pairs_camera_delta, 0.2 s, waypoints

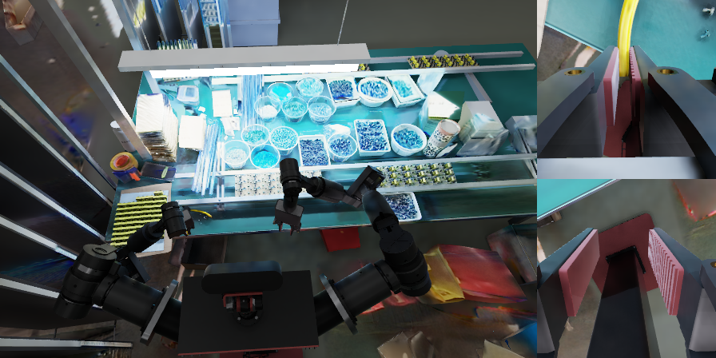R 72 206 1210, 0 49 87, 94 29 -16, 38. L -355 232 1307, -9 39 92, 86 -43 27, 7. Camera 1285, 0 -50 -87

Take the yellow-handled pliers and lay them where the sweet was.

R: grip=+2 | L: position x=-19 y=-11 z=+15 rotation rx=+1.6 ry=-2.7 rz=-5.5 grip=-7
